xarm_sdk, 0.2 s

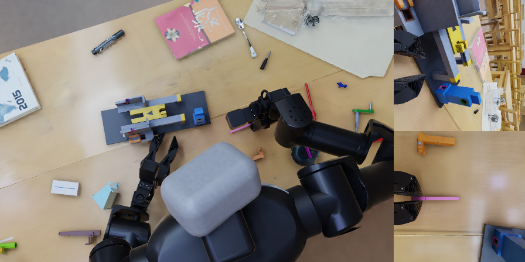R 266 -231 21, -1 15 -99, 100 0 -1, 5. L 316 38 42, 69 -59 -42, -65 -76 0, 28. Camera 96 24 1403, 15 -6 -99, -35 -94 0
right.set_servo_cartesian([265.7, -231.4, 20.6, -179.5, -8.5, 90.0])
right.set_gripper_position(50)
left.set_servo_cartesian([316.0, 38.1, 42.2, -179.9, -65.4, -40.3])
left.set_gripper_position(256)

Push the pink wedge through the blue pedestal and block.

right.set_servo_cartesian([266.1, -230.5, 20.9, -179.5, -8.5, 90.1])
right.set_gripper_position(0)
left.set_servo_cartesian([316.0, 38.1, 42.2, -180.1, -65.4, -40.2])
left.set_gripper_position(277)
